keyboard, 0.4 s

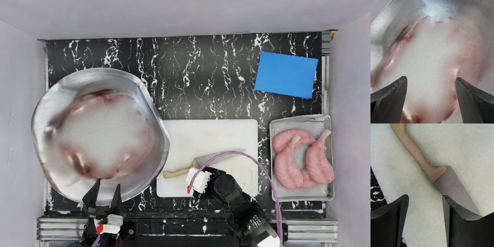R 56 732 -200, -63 75 20, 36 6 93, 47. L -258 692 -221, 32 25 91, 77 49 -41, 65. Camera 852, -1 100 -2, 100 1 0

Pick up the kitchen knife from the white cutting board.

R> a32 f18 q13 l3 x1 L> a8 r8 s6 i7 e7 j8 x1
